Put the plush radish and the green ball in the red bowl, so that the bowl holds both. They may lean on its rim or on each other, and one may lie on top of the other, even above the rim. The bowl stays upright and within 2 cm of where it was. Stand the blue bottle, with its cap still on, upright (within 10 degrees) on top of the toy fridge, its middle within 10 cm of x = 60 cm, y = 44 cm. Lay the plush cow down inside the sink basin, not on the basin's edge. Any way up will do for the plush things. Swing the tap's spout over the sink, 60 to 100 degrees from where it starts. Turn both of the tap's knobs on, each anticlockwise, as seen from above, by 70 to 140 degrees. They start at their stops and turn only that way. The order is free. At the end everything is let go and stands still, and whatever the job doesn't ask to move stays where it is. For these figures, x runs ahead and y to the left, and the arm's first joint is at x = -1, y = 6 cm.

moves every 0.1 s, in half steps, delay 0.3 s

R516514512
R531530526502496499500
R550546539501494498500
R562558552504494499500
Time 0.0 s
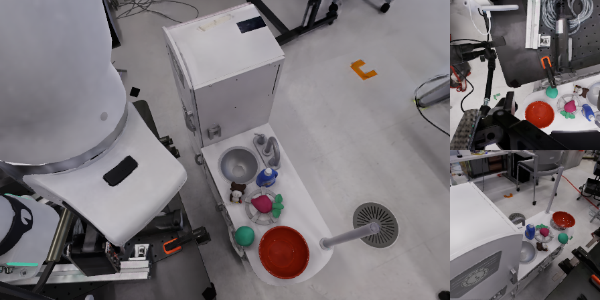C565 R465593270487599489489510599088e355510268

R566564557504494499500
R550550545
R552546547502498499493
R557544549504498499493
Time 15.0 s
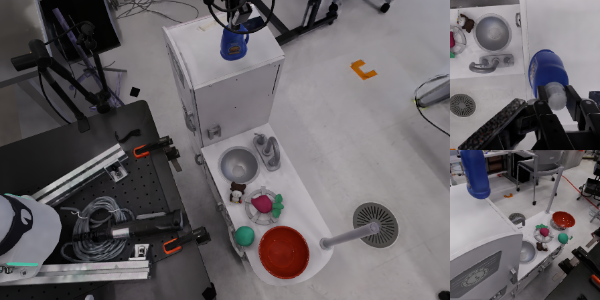C565 R504629395500600503466497594025e428520310

R476510564492498500490
R479506553492498500490
R487516533494498500490
R496520516493498498490
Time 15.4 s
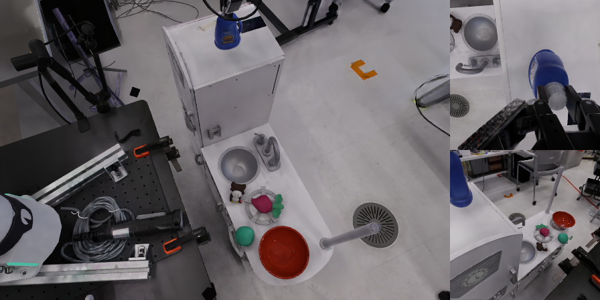C565 R500630405500600503466497594025e429524314

R501524502493498498490
R502520501
R501512504
R502508506
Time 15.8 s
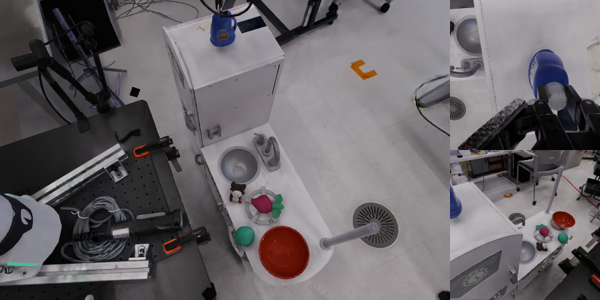C565 R497635411499600502466498594025e431528319

R502504506
R503502503
R503504503
R503506503
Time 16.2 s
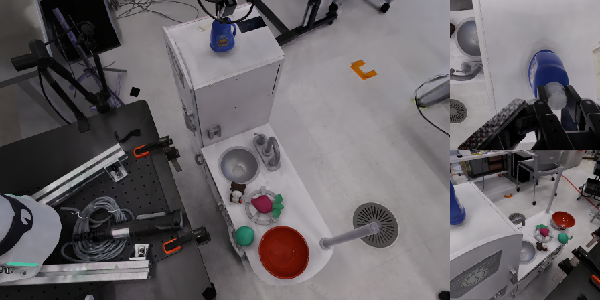C565 R497639411498600500466499594025e432530320

R502508501
R502508501
R502506501
R502506501
R502506499
R502506499
R500506500
R500506500
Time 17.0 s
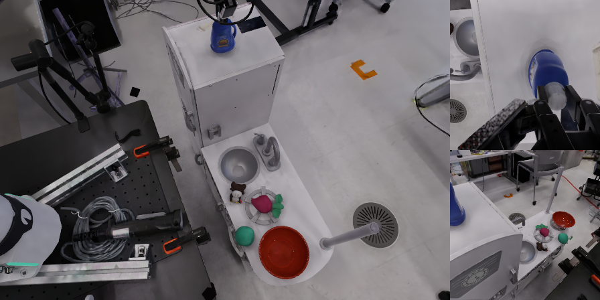C565 R497640411499600500466499594025e432530320

R500506500
R500506500
R500506500
R500506500500500500540
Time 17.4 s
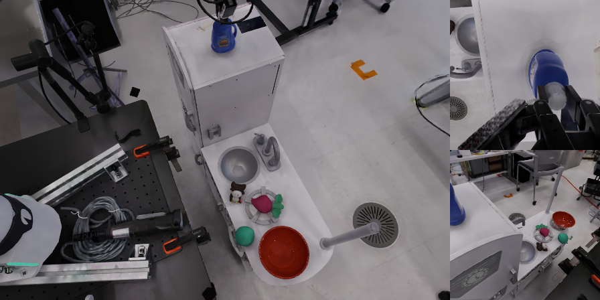C565 R497640411500600500465500594025e432530321

R500506500500500500540
R500504500500500500540
R499498498500500500540
R502466493500502500540
R505438488500504500534
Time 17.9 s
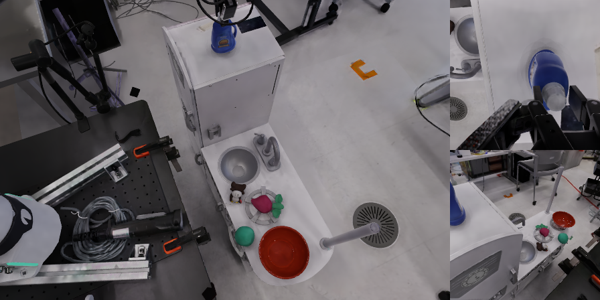C565 R497641411500600500465500594039e432531321

R513414454500506500525
R518400415498510501516
R518418388497510503506
R511444373495510506500
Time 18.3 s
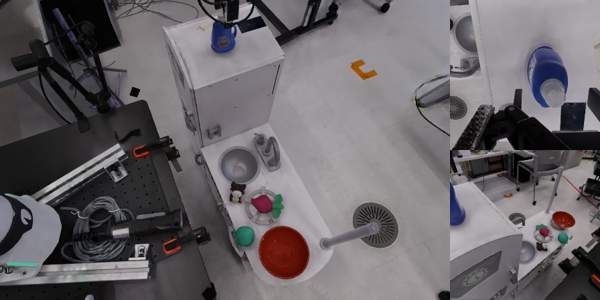C565 R499640412501600501466500594076e432530320

R502470372496506507500
R488486401498502507500
R488490405500500506500
R492490406502500506500
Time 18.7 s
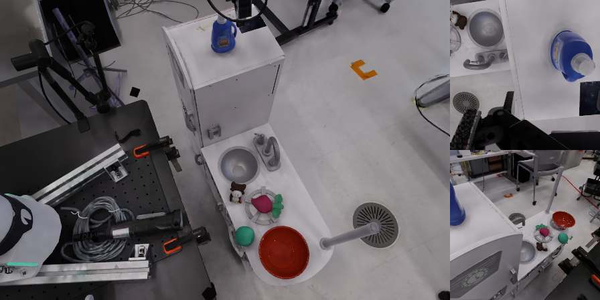C565 R506630401503600500472500596088e431525314

R500488399504502505500
R497486415
R499490415505502503500
R498496413
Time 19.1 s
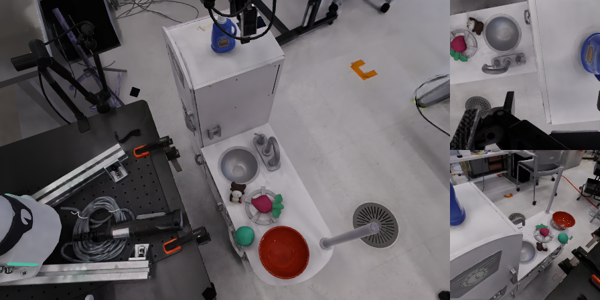C565 R508631388502600498475502597088e430521309

R502500405505502503500
R497498421506500505500
R499506421506502505500
R499514421505502503500
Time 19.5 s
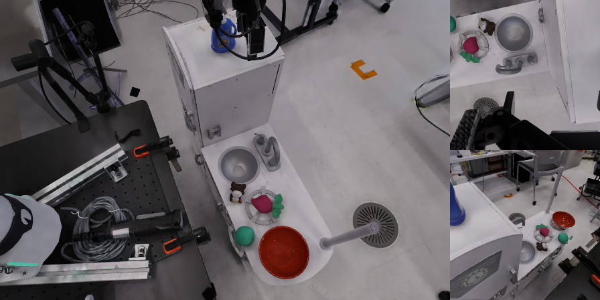C565 R512632376502600498478503598088e429519304

R501522416505504503500
R498516432505502503500
R498522434505502503500
R499530435505502503500
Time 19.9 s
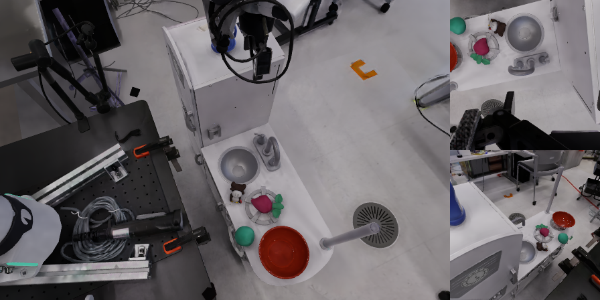C565 R516636365501600497481503598088e430517301

R502542432505504503500
R500534446506502505500
R504546451506502505500
R507556454507502502500
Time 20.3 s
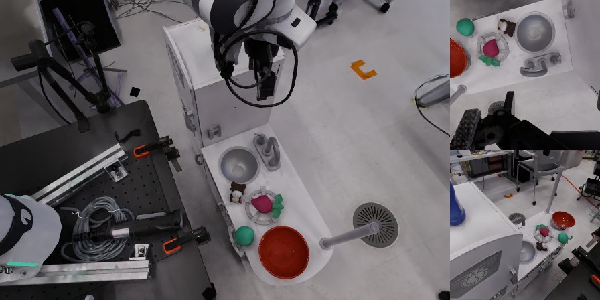C565 R518642356502600497485503599088e431518299

R508568451507504502500
R505556461505502503500
R505560461505502503500
R508562464505502503500
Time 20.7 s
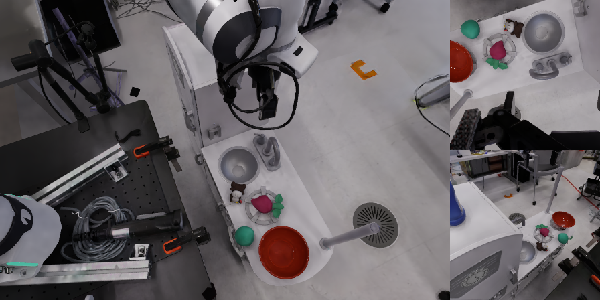C565 R520650348501600498488503599088e434519298

R509572462505504503500
R507558469
R509562468
R510566470504502501500
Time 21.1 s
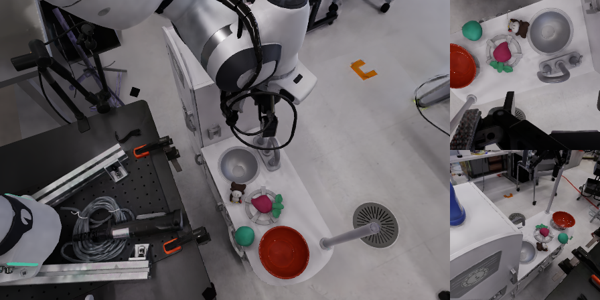C565 R522660342501600498491502600088e439523299

R513576469504504501500
R511560474
R513564473
R519568473504504501500
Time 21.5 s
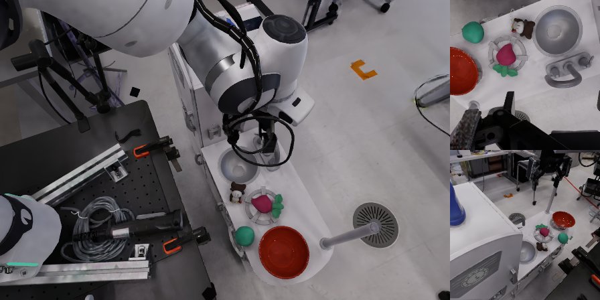C565 R523671338501600498493502600088e444528299

R522576470
R520562475
R521566475502502501500
R523570474502504501500
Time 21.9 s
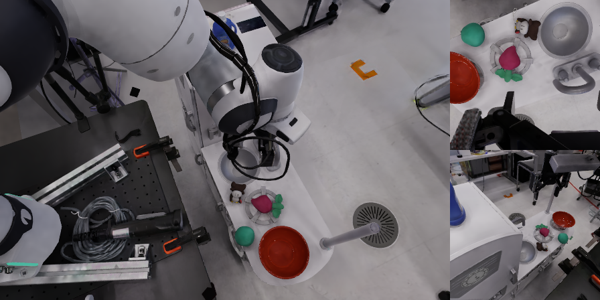C565 R523682334501600498496502600088e449533300

R525578471
R521564475502504501500
R523568472
R525572471502504501500
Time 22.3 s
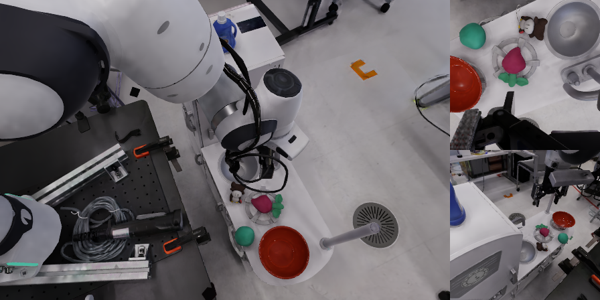C565 R525691330500600498499502600088e454540300

R526580469502504499500
R523564474
R523570474504502499500
R525572473504504499500
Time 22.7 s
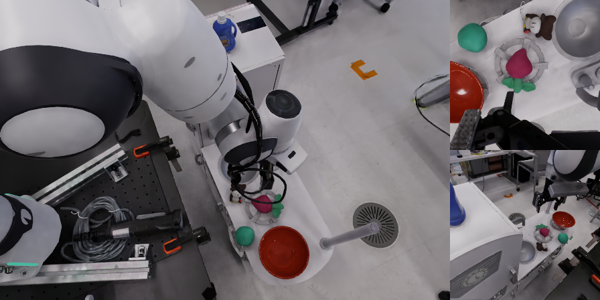C565 R526704326500600498502502600088e459549300

R526580469
R523564474502502501500
R523566474502502501500
R525562478502502499500
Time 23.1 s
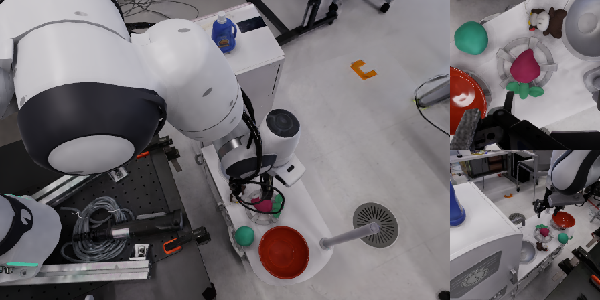C565 R528715322500600499505501600088e463558300

R525558478502502499500
R523552480
R521544481502502499500
R519528486
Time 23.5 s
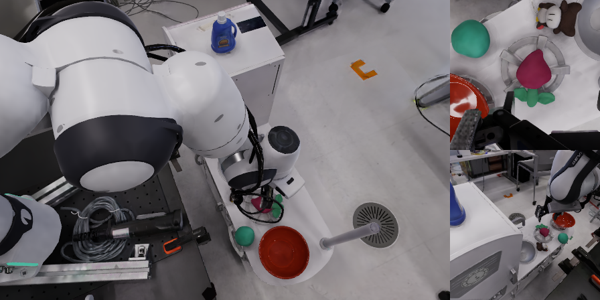C565 R530725319499600499507501600088e466567299

R519520486
R517516486
R515514487
R512516486
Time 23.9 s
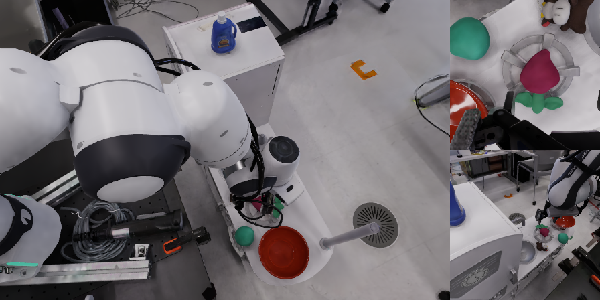C565 R531732317499600499509501600088e467574298

R512516486
R512516486502500499500
R513514488
R511508488
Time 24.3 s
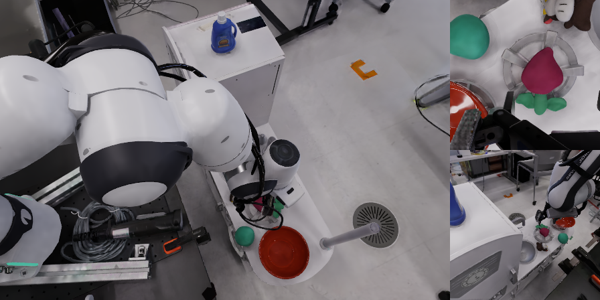C565 R532735316500600499510501600088e468577298

R510502491
R510498493
R508496493
R508496493
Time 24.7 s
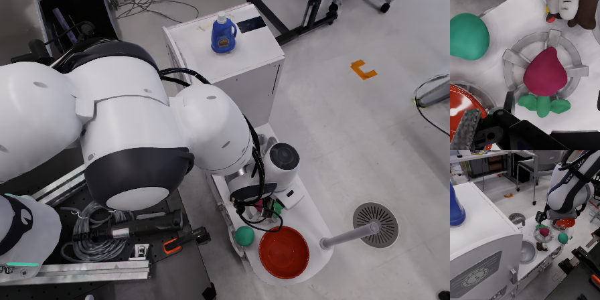C565 R532737315500600499511501599088e468579297

R506496492
R502498493
hold
hold
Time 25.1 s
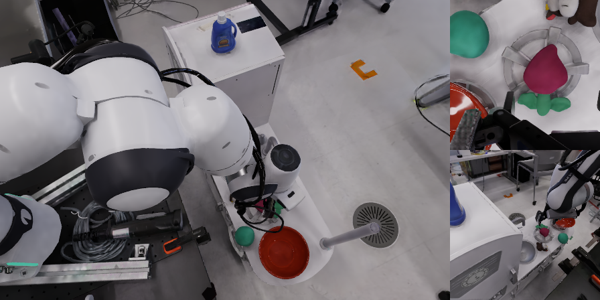C565 R533737315500600500511500599088e468580297

hold
hold
R496522501500504500500
R496544501500506500500
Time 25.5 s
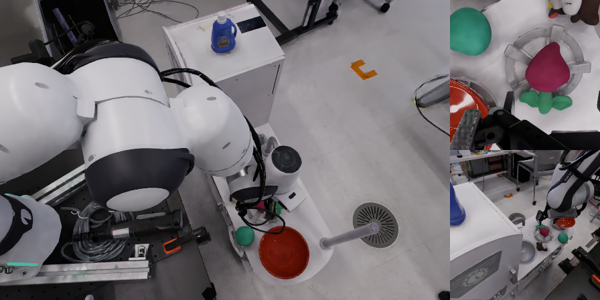C565 R533737314500600500510500600088e468580297

R496562501500506500500
R501570502
R506566505
R510554505499506498500
R512540505499506498500
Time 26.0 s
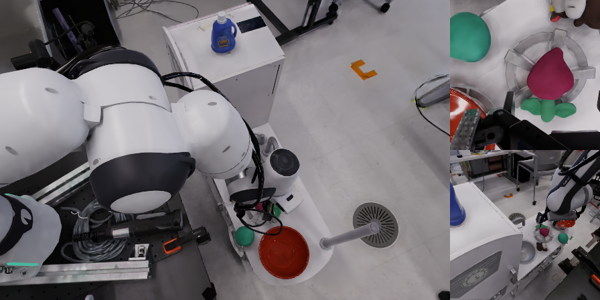C565 R532741314499600500511500599088e468583297

R512530505
R509526503
R507524504
R505520503
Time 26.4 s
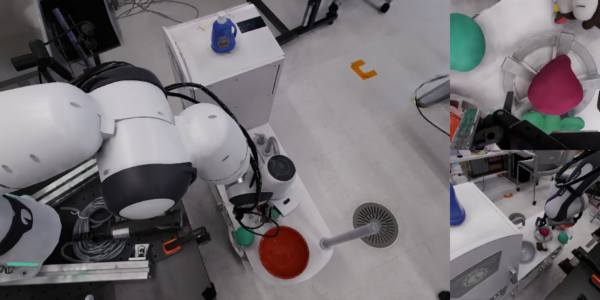C565 R532748314499600500511500599088e468591297

R503520503
R502522501
R502520501
R502514501
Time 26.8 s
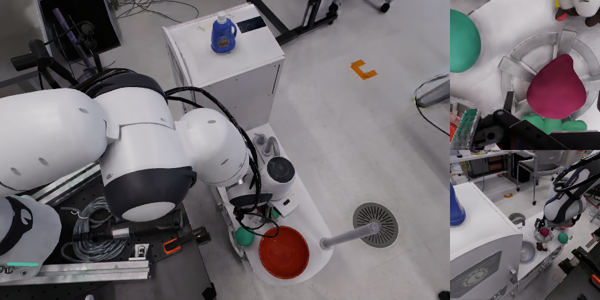C565 R532752314500600500511500599088e467595297

R502510501
R502506501
hold
R500502500499504502460
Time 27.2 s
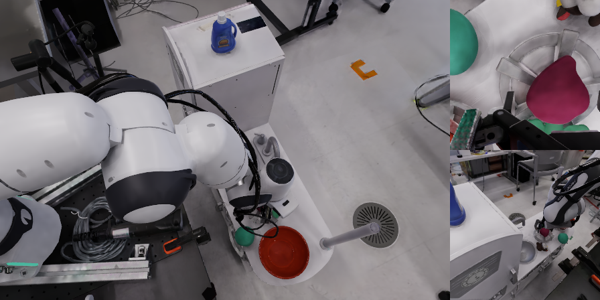C565 R533754314500600500511500599088e467597297

R498502501499504502460
R498502499499504502460
R498502499498502501460
R498500499500500500460
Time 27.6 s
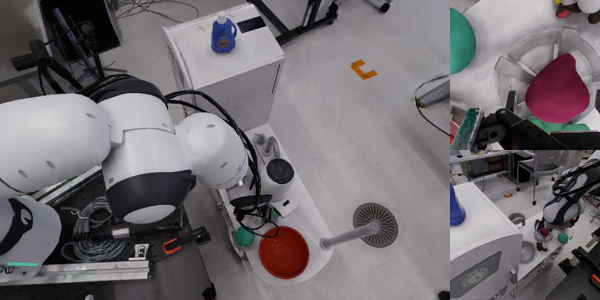C565 R533754314500600500512500599079e467598297

R498500499500500500460
R498500499500500500460
R498500499500500500460
hold
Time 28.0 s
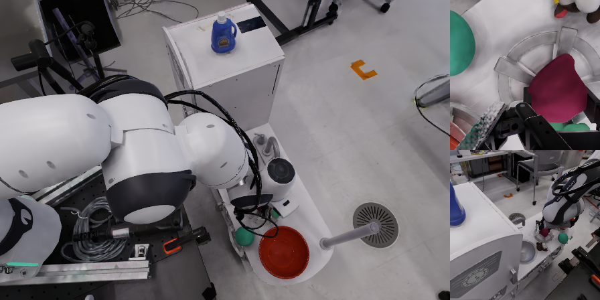C565 R533754314500600500514500599055e467598297

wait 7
R497474503
R496450507
R495404510
R495360512
R503348474
R505354436
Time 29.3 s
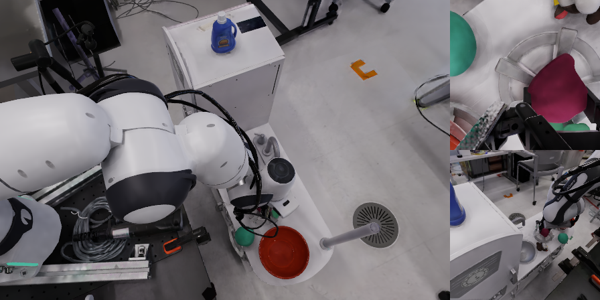C565 R533753314500600500514500599055e467595297

R504394405
R502434391
R501462393501494502490
R500478425501492502490
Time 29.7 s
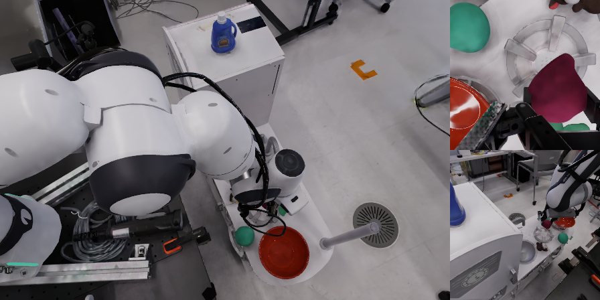C565 R536737311501600500515500599055e469582295

R505482436502492501490
R512482438502492501490
R518482430502492501490
R517482440504494501490
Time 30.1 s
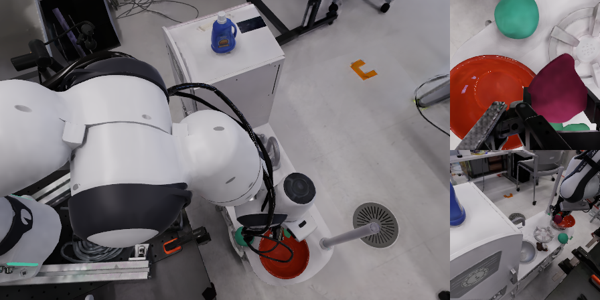C565 R537733294500600498516502599055e470576286

R521498439504494501490
R522514443504494501490
R526526448504492501490
R524528468504492499490
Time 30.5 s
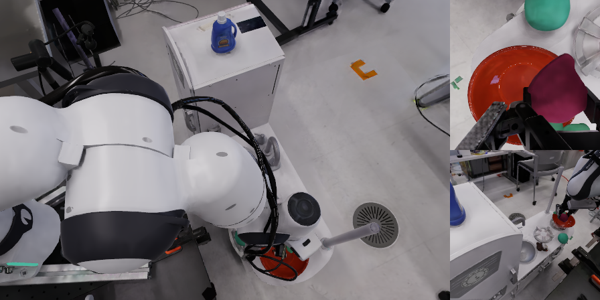C565 R539732282500600498516502599055e471576280

R522538489504494499490
R519542507504494499490
R519544515504494499490
R519536515504494499490
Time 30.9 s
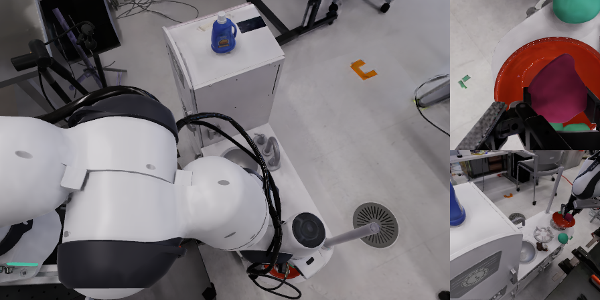C565 R540735273499600498515502599055e471579275

R520530511504494499490
R520524511504494499490
R519520509504494499490
R519520509504494499490
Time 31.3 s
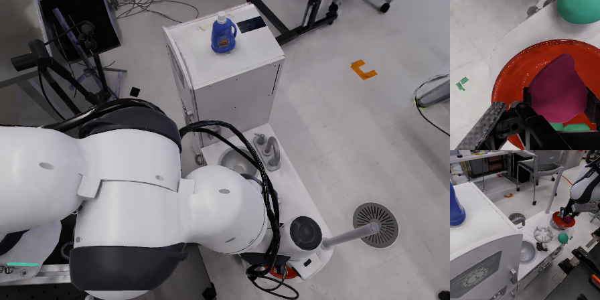C565 R539741273499600498515502599055e471585275

R517520509504494499490
R517520509504494499490
R515516508504494499490
R515510508504494499490
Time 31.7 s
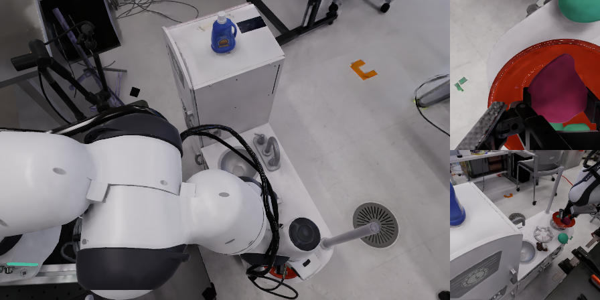C565 R540744273499600498515502599055e471588275

R515504508504494499490
R517500507504494499490
R517498507504494499490
R512498507
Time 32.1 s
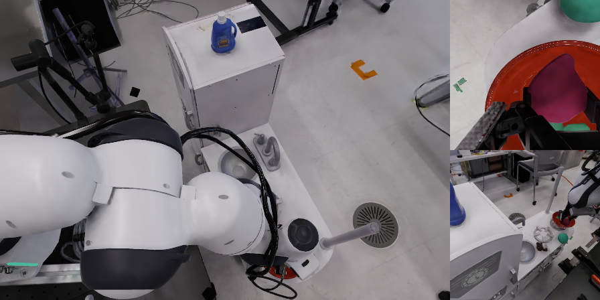C565 R540747273499600498515502599055e471591275

R508500506
hold
hold
hold
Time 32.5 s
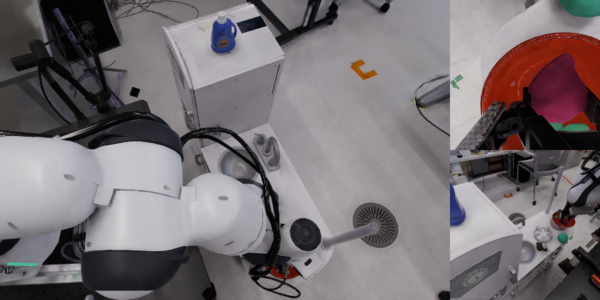C565 R542747274500600499513501599055e471591275

hold
hold
hold
hold
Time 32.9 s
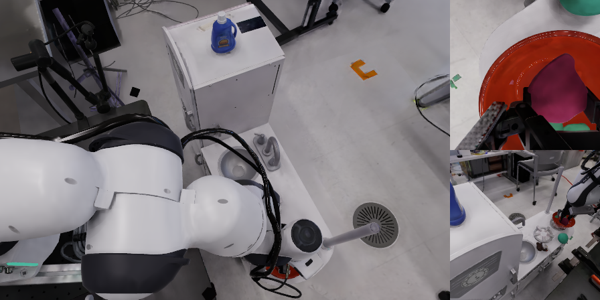C565 R542747274500600500512500599055e471592274

R498498501500502500517
R498498501500502500517
R498496501500502500517
R498496501500502500511
R498496501
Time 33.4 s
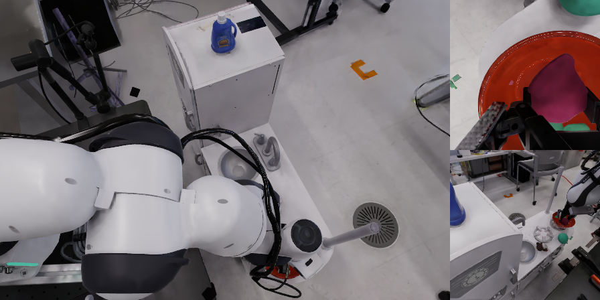C565 R542747274500600500512500599058e471592274

R498496501
R498476501499500502500
R498456501497500505500
R481424508495502512500
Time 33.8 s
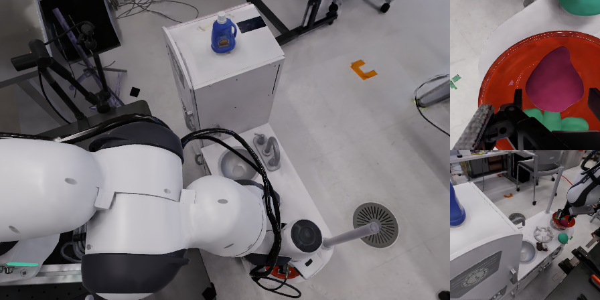C565 R542747274500600500513500599072e471592274

R464394517493504519500
R436412530490504522508
R414440539488506522508
R403470538487506519506
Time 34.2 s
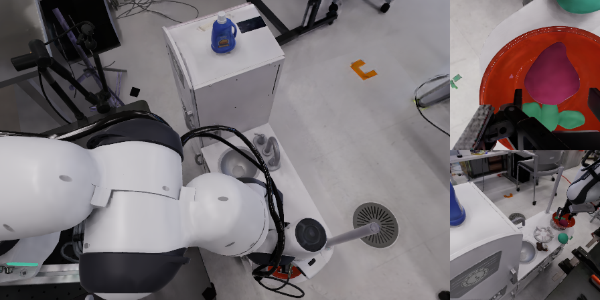C565 R543743275498600500513500599072e471589275

R405496531488506516505
R417506521489504512505
R435504512490504509500
R451500505492504507500
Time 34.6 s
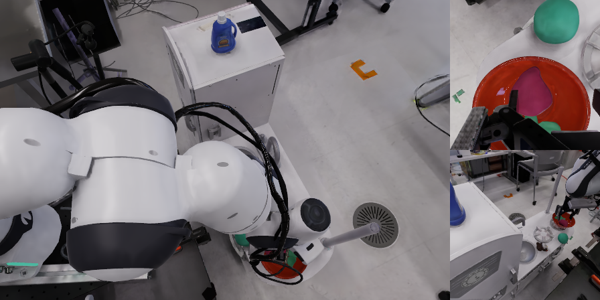C565 R534736283488599498513504599081e471579280

R463496501491506505500
R476492497492504502500
R478492496492504500500
R480492496492504500500
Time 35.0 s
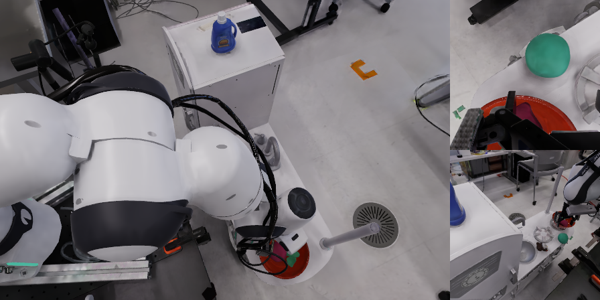C565 R524739287483598496513506599085e470578284

R480492498492504500500
R480492498494504500500
R481492500494504500500
R483492499494504500500
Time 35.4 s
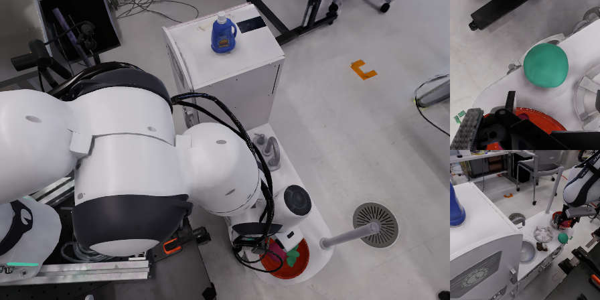C565 R521740288481598495514507599085e470578285

R488492495494504500500
R494490494493504498500
R495490491493504498500
R497488490493502498500
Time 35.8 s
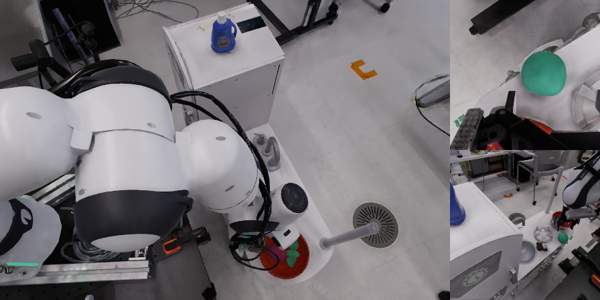C565 R519740289480598495514508599085e470578286

R497488490493502498500
R497488490493502498500
R498490492
R499490496
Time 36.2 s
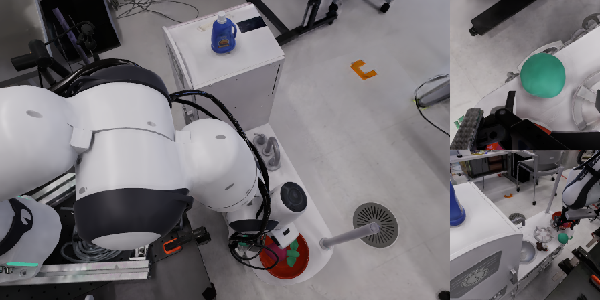C565 R518740290479598495514508599085e470578287

R499494498
hold
hold
R502504499
